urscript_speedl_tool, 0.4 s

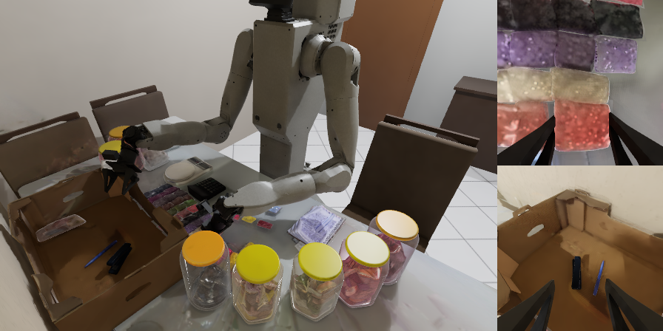R -449 590 714, -13 50 -85, -99 0 16, 58. L -139 814 728, -32 90 29, 66 -1 75, 57. Camera 828, 0 57 83, 100 0 0

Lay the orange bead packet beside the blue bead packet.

speedl(in_tool([0.000, 0.000, 0.000, 0.00, 0.00, 0.00]), a=5) # right
rq_move(87) # right
speedl(in_tool([0.014, 0.001, -0.025, 0.01, 0.00, -0.02]), a=5) # left
rq_move(128) # left
